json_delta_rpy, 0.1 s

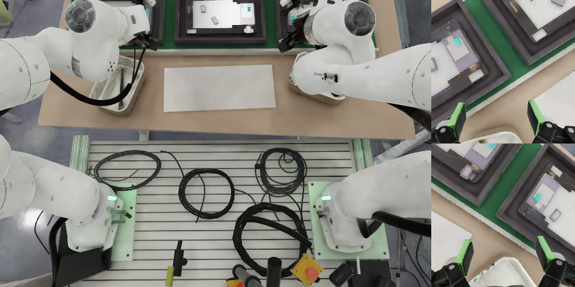R 479 -226 126, 50 18 -85, 58 -80 17, 81. L 480 233 113, 47 -17 -86, -51 -85 -11, 81. Camera -144 10 973, 31 0 -95, 0 -100 0

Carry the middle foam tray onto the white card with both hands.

{"right": {"position": {"x": 8.1, "y": 3.5, "z": -1.7}, "rotation": {"roll": 0.4, "pitch": 1.7, "yaw": -2.3}, "grip": 0.50}, "left": {"position": {"x": 7.8, "y": -5.2, "z": -0.9}, "rotation": {"roll": -0.5, "pitch": 1.3, "yaw": 2.4}, "grip": 0.50}}
